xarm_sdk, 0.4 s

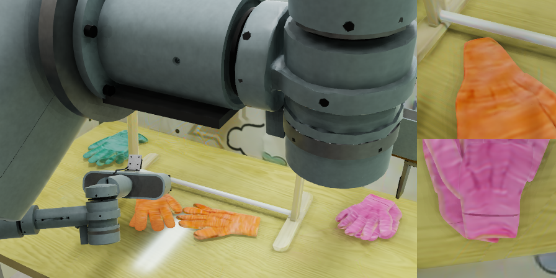R 587 -359 99, 2 0 -100, 17 99 0, 88. L 387 111 72, 80 33 -50, 39 -92 1, 85. Camera -339 -455 671, 77 42 -48, 48 -88 0
right.set_servo_cartesian([586.7, -358.5, 99.0, -179.9, 1.1, 170.2])
right.set_gripper_position(849)
left.set_servo_cartesian([387.3, 110.9, 72.5, 179.2, -60.3, 23.4])
left.set_gripper_position(821)

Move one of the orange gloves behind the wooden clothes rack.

right.set_servo_cartesian([586.9, -355.8, 98.2, -179.6, 1.1, 169.9])
left.set_servo_cartesian([386.7, 110.1, 68.1, 179.9, -59.8, 26.0])
